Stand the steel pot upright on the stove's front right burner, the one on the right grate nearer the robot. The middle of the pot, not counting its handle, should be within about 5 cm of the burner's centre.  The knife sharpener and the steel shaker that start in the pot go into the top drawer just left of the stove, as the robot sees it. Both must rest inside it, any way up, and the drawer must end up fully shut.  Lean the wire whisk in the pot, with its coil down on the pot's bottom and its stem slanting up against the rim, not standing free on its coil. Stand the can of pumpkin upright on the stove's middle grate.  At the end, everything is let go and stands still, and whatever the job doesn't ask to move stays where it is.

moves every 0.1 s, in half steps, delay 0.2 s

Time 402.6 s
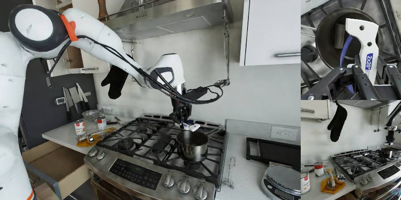C514 R537580417519598509421520443030e424477361

R505498503
R505498503
R504498502
hold
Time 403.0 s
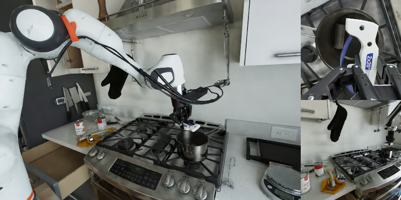C514 R537580418519598508421521443030e424477362

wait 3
R493500505e499500502
R480504526e497500505
R459510556501500503490e493502514
R431520595502502505490e486504524
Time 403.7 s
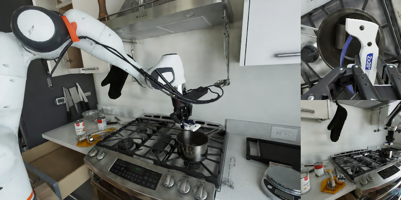C514 R538580418519598509421521443030e424478363

R400528629503502508490e481504533
R370536654504504511490e473506540
R341540671504504511490e466506546
R311544679503506513490e458506548
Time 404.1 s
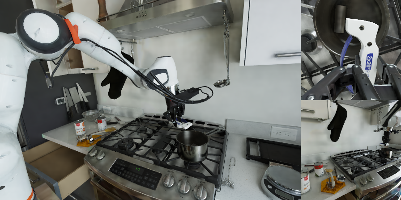C514 R526583435516598510420519444030e421478367

R281548682503506513490e451506549
R338536620500506509490e462502532
R319538613500506509490e455502531
R295540608500508509490e449502531
